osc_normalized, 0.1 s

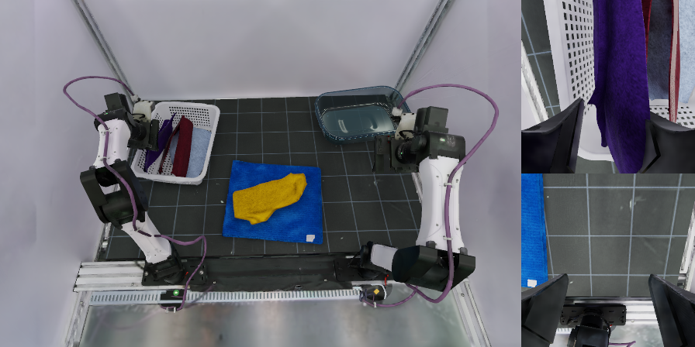R 239 -353 240, 49 0 -87, 0 -100 1, 86. L 407 412 141, 49 -6 -87, -14 -99 -1, 49. Camera -179 24 954, 50 0 -87, -2 -100 -1

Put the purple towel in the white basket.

[0.000, 0.000, 0.000, 0.000, 0.000, 0.000, -1.00, 0.023, 0.003, -0.009, 0.000, 0.000, 0.000, -0.16]
